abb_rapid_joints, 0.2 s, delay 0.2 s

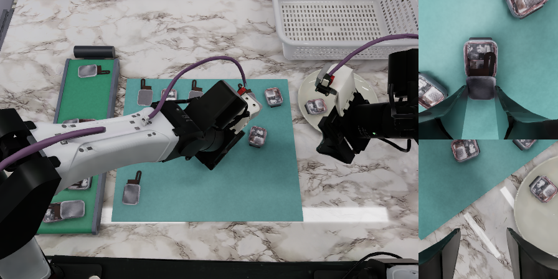R joints 1 76 52 -40 -31 -48, 279 -229 111, 34 53 -78, 84 -55 -1, 58. L joints -50 109 68 -21 -2 -5, 274 -5 29, 34 -33 -88, -70 -71 -1, 34. Camera 7 3 704, 40 0 -92, 2 -100 1
T_ROB_R: MoveAbsJ [1.3,76.4,51.9,-40.5,-31.3,-47.7], vmax, fine, tool0;
T_ROB_R: g_MoveTo 58.3;
T_ROB_L: MoveAbsJ [-50.1,108.6,67.9,-21.0,-2.4,-4.6], vmax, fine, tool0;
T_ROB_L: g_MoveTo 34.0;

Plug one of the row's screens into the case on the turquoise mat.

T_ROB_R: g_MoveTo 59.6;
T_ROB_L: MoveAbsJ [-50.2,108.2,68.5,-21.5,-2.4,-4.6], vmax, fine, tool0;
T_ROB_L: g_MoveTo 23.3;
